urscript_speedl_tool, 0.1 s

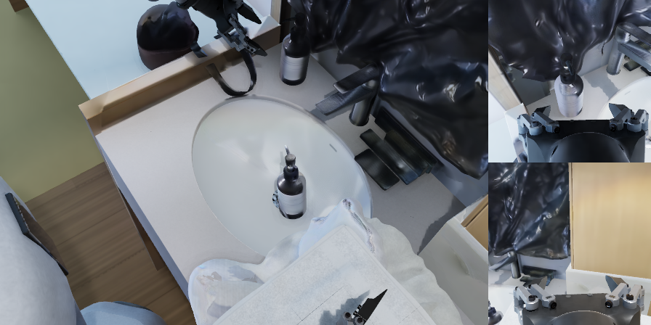R 195 541 131, 62 30 73, 76 1 -65, 90. L 36 680 712, 71 70 7, 11 0 -99, 89. Camera 821, 0 85 53, 100 0 0

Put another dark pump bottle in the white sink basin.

speedl(in_tool([0.000, 0.000, 0.000, 0.00, 0.00, 0.00]), a=5) # right
rq_move(0) # right
speedl(in_tool([0.017, -0.009, 0.006, 0.09, -0.02, -0.04]), a=5) # left
rq_move(0) # left
